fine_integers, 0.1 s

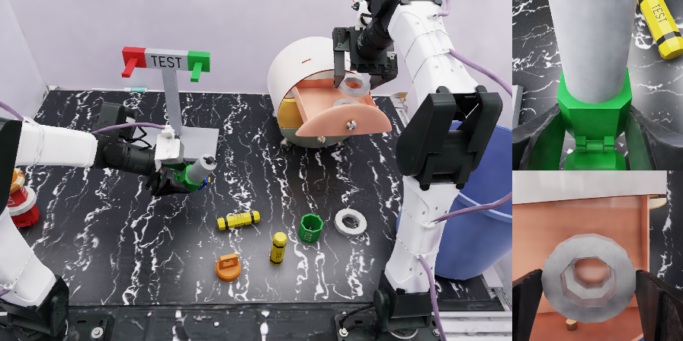R 457 -271 260, 58 2 -81, 4 -100 0, 73. L 304 95 90, 11 -91 -41, -96 1 -29, 46. Camera -254 -10 708, 69 -6 -72, -2 -100 6
45745,-27061,26030,-29797,-670,-9611,7258,30414,9468,9027,14225,-17305,12265,4602

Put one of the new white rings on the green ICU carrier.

44394,-26135,28923,-29670,-1434,-9223,3130,30411,9469,9026,14227,-17303,12260,3528
